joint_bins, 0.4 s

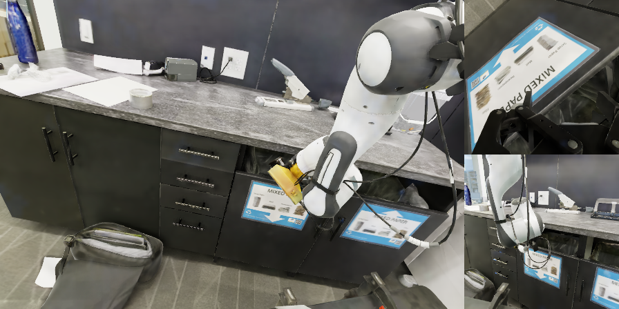R joints 11 55 -21 -118 -31 210 88, 649 -31 -159, 55 1 -84, 67 60 44, 88. Camera 26 377 372, 80 -26 -54, -18 -97 18

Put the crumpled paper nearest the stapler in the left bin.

53 120 188 132 62 104 145 255
